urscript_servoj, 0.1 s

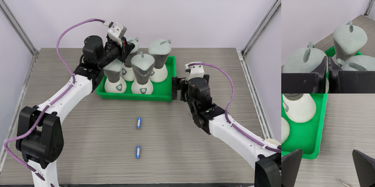R joints 21 90 54 9 17 5, 438 -188 144, 90 3 -43, 6 -100 5, 89. L joints -19 119 96 20 24 0, 567 33 257, 72 -69 -5, -69 -72 3, 0. Camera -3 7 850, 50 -1 -86, -1 -100 1
servoj([0.3656, 1.5733, 0.9438, 0.1638, 0.3038, 0.0832]) # right
rq_move(2) # right
servoj([-0.3336, 2.0796, 1.6816, 0.3415, 0.4231, 0.0003]) # left
rq_move(255) # left

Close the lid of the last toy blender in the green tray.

servoj([0.2271, 1.5126, 1.0164, 0.0007, 0.1452, 0.0271]) # right
rq_move(0) # right
servoj([-0.3198, 1.9620, 1.5869, 0.3325, 0.4226, 0.0010]) # left
